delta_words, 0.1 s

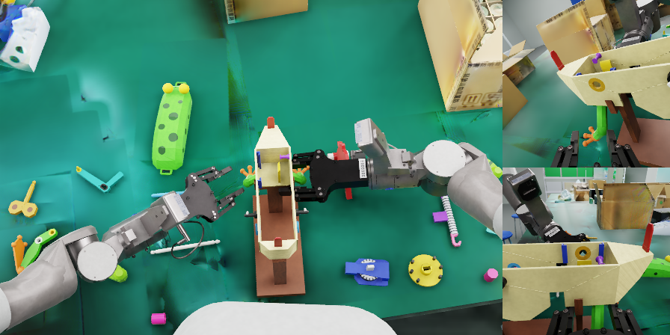R 8 899 468, -99 13 1, 2 1 100, 43. L -90 900 463, 81 15 56, 47 39 -79, 35. Camera 1010, -5 88 48, 100 6 0

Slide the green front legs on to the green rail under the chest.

R right 4 near 1 cw 1 close 10 L tipaway 0 open 1
